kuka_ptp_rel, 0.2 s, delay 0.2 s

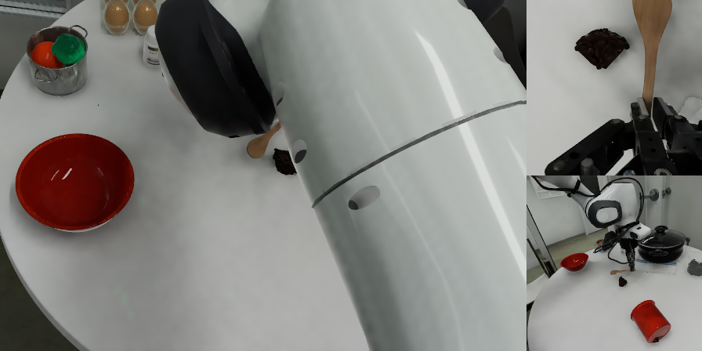R joints 21 74 -29 -80 47 143 18, 675 -40 52, 1 -1 -100, 71 71 0, 9. Camera 1 197 862, 55 -18 -81, -10 -98 15

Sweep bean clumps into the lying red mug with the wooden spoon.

PTP_REL {A1 -0.03, A2 -0.05, A3 0.05, A4 -0.04, A5 -0.04, A6 0.04, A7 -0.04}
GRIP(0.1)
